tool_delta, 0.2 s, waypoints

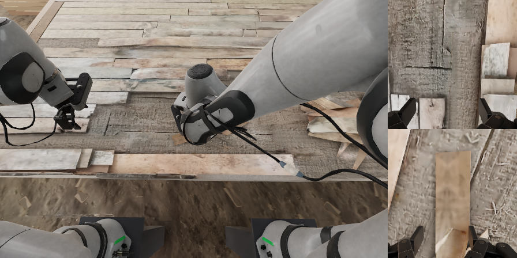R 25 691 337, 1 100 -3, -34 4 94, 69. L -412 562 334, -2 100 -3, 2 -3 -100, 90. Camera 706, 0 89 46, 100 0 0

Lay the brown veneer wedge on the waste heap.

R503509511499501501499 L500500500500500500500
